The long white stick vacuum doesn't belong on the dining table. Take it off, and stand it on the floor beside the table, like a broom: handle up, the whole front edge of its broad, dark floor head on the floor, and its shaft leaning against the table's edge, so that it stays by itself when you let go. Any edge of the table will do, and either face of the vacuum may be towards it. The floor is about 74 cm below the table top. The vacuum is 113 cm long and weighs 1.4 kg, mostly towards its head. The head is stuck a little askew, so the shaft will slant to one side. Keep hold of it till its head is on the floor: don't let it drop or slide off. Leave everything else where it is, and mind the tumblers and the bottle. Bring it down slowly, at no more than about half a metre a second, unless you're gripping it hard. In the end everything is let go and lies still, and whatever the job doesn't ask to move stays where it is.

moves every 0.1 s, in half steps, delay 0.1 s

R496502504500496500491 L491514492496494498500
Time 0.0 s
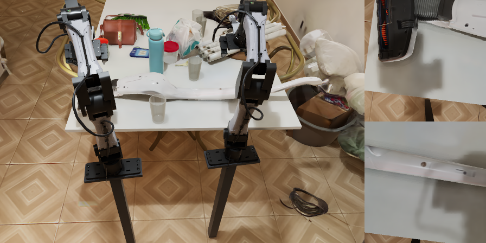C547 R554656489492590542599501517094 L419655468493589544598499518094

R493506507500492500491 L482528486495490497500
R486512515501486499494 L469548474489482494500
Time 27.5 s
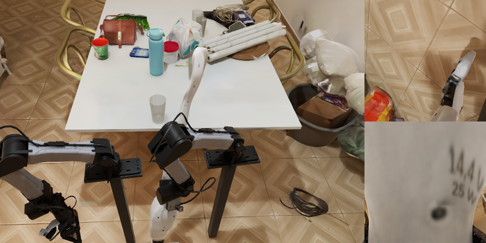C547 R490782419465576555407477472061 L404791362542582461462555575094

R495498497
R495498497
R496498498
R486502496497498508490
R478506493493496517490
R480518502493496519490
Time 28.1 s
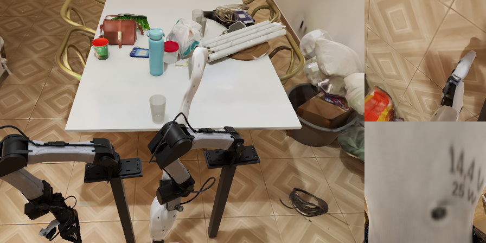C547 R490782419465576555407477472061 L404791362542582461462555575094

R489528512492496521490
R507534526496496514490
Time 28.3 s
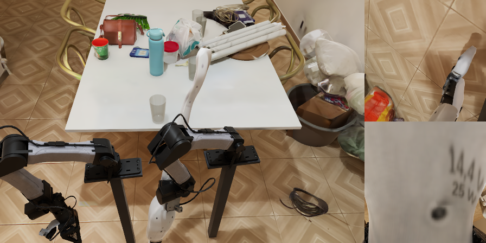C547 R489783419461575553408472472061 L404791362542582461462555575094

R525534534500496508490
R535528533503494500490
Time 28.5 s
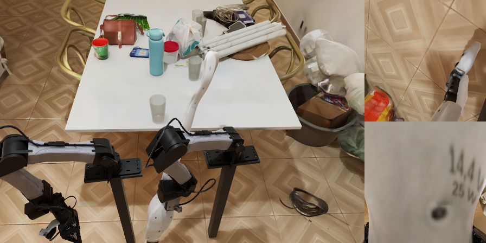C547 R489786421459574553409469473061 L404791362542582461462555575094

R538524530504494499490
R527532524503494497490
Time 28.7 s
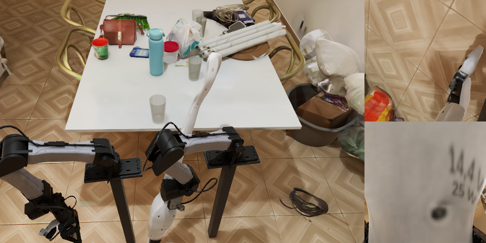C547 R492789424460574554409470473061 L404791362542582461462555575094

R513542521501494499490
R503544516
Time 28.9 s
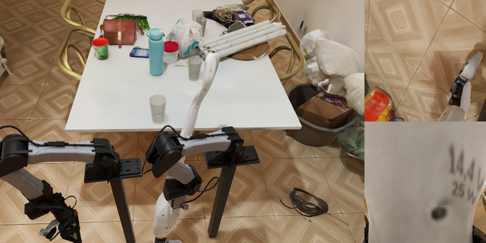C547 R496791426462575555408474471061 L404791362542582461462555575094

R495542510497498505490
R489534499495496507490
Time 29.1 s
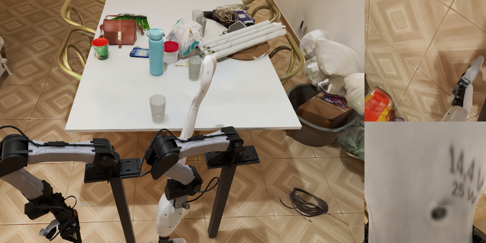C547 R498794428464575556407477471061 L404791362542582461462555575094

R485528495494496508490
R487524498495496507490
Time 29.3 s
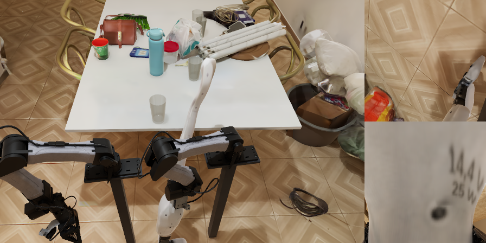C547 R498797429464575556407477471061 L404791362542582461462555575094

R496524501495498507490
R501524507
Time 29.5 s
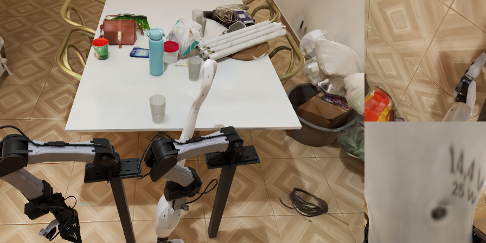C547 R496799429463574556407475472061 L404791362542582461462555575094

R505526509
R505522512
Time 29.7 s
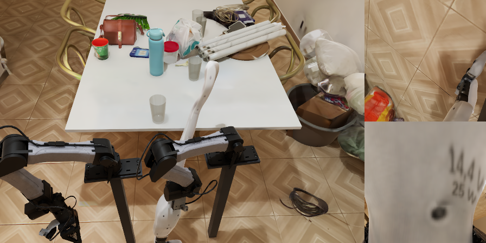C547 R496800430462574556408474473061 L404791362542582461462555575094

R502520511497494500490
R498516510496494501490
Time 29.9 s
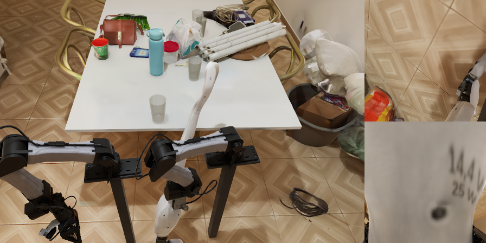C547 R497801431463574556407474473061 L404791362542582461462555575094

R495514510494494503490
R497516511494494503490
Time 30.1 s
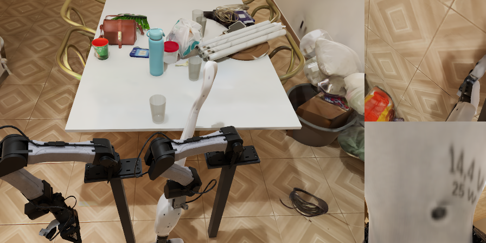C547 R497802432464574556407475473061 L404791362542582461462555575094

R498514507494494503490
R499514501496492504490
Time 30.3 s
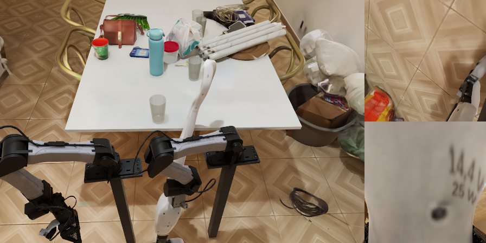C547 R496802433464575556407475474061 L404791362542582461462555575094

R500512500496492504490
R501512501496494504490
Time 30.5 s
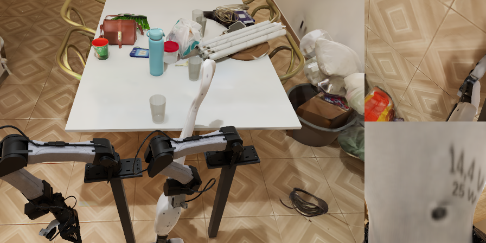C547 R496802433464575556407475473061 L404791362542582461462555575094

R501512501496494504490
R501512501497496503490
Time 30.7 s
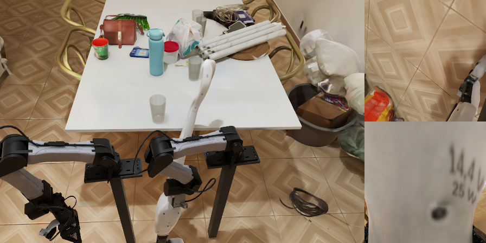C547 R496802433463575555407475473061 L404791362542582461462555575094

R501512501497496503490
R501512501497496503490
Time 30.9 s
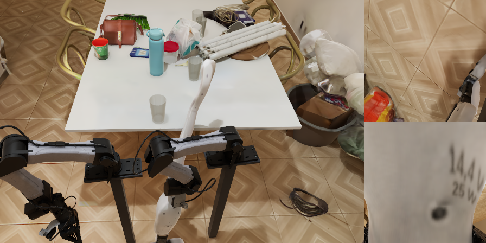C547 R496802433463575555407474473061 L404791362542582461462555575094

R501512501497496503490
R501512501497496503490
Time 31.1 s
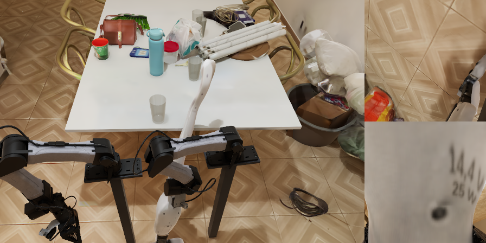C547 R496802433463575555407474472061 L404791362542582461462555575094

R501512501497496503490
R501512501497496503490
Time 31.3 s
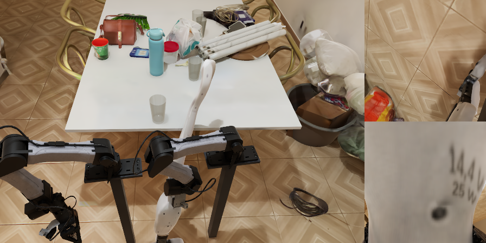C547 R496802433463575555407474472061 L404791362542582461462555575094

R501512501
R501512501
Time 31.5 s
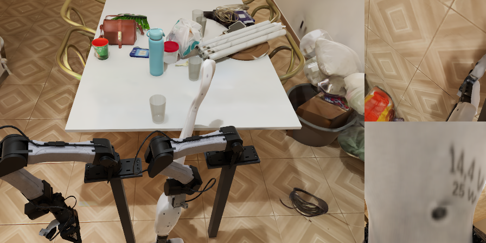C547 R496802433463575555408474472061 L404791362542582461462555575094

R501508501
R501504501
R501504501496496501535
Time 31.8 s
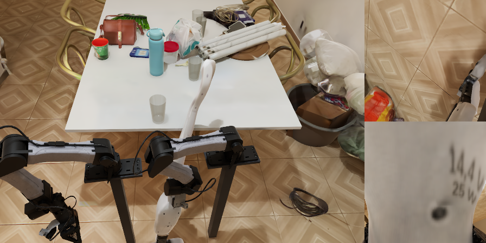C547 R496802433462575555408474472061 L404791362542582461462555575094

R501504501496496501535
R504506502496496501529
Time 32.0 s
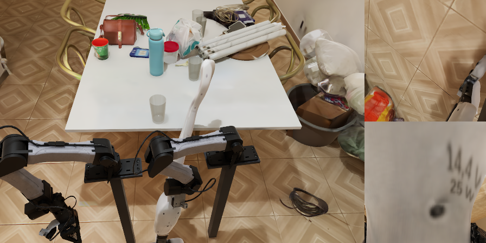C547 R495801434460573556408471473078 L404791362542582461462555575094

R522518494495492488500
R533524492494490481500
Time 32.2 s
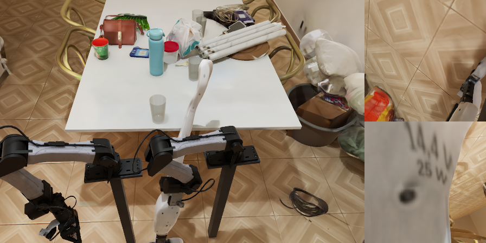C547 R492799434457570556410465475092 L404791362542582461462555575094

R537526494494490478500
R537526494495492480500
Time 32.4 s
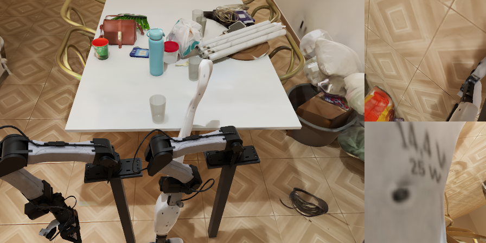C547 R492799434456570556410465474092 L404791362542582461462555575094

R544512480494494481500
R547494469497496484500
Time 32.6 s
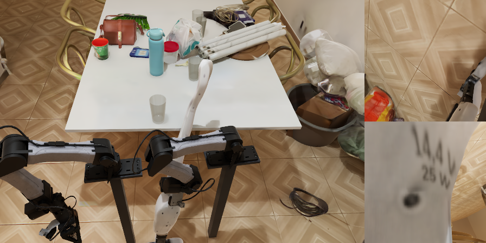C547 R493800434457572555410467473092 L404791362542582461462555575094

R556466442498498489500
R549440419
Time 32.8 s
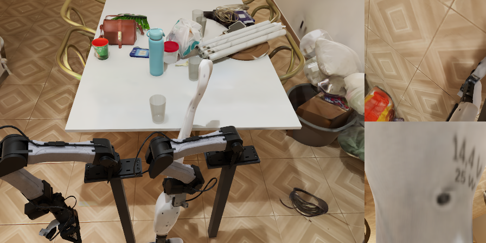C547 R498800432460574554408472471092 L404791362542582461462555575094

R532426415497506505500
R527426431498514510500
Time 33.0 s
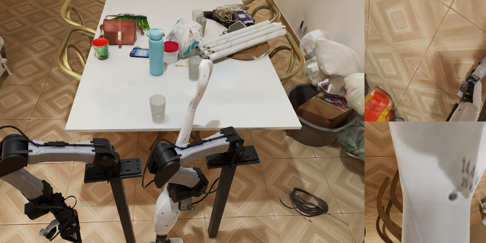C547 R502798427461576552409475467092 L404791362542582461462555575094

R527450470503518506500
R530470503507518499500
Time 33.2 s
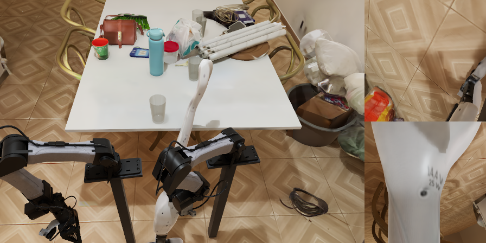C547 R501792417457576548411471466092 L404791362542582461462555575094

R523482520509514498500
R512482516507510499500
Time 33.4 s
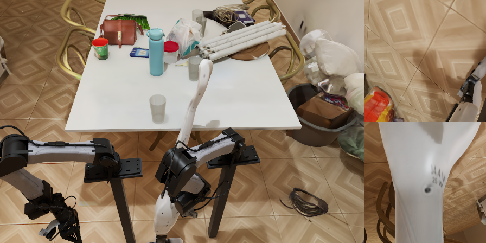C547 R504791416459577550409471469092 L404791362542582461462555575094

R505482509505506503500
R500484506505506503500
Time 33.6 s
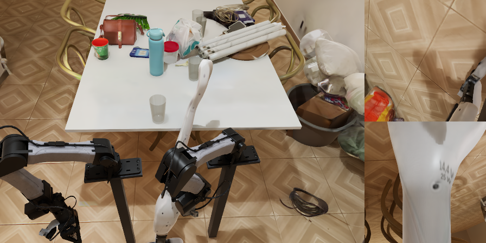C547 R505790417461576551408473470092 L404791362542582461462555575094

R497486503504504504500
R493488498
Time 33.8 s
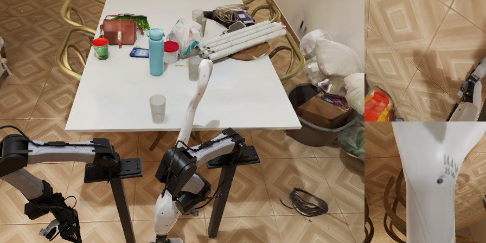C547 R506790418461576553408473472092 L404791362542582461462555575094

R495494497
hold
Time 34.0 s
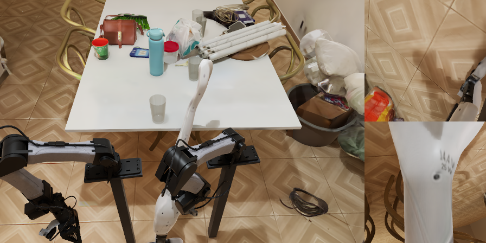C547 R505789418461575554408471473092 L404791362542582461462555575094

hold
hold
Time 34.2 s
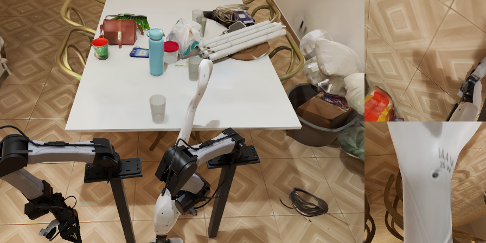C547 R505788418461575554408471473092 L404791362542582461462555575094

hold
hold
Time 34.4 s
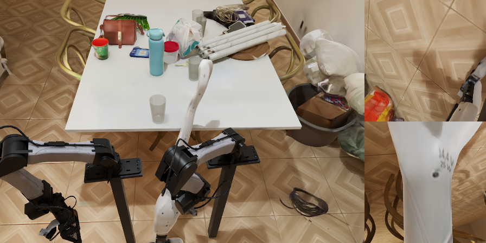C547 R505788418461575554408471473092 L404791362542582461462555575094

hold
hold
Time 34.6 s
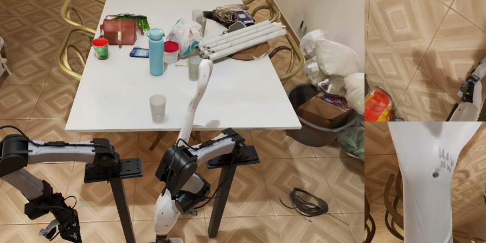C547 R505788418461575554408471473092 L404791362542582461462555575094

hold
hold
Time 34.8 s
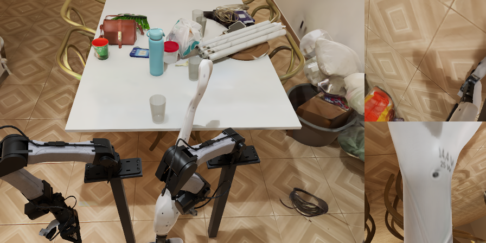C547 R505788418461575554408471473092 L404791362542582461462555575094

hold
hold
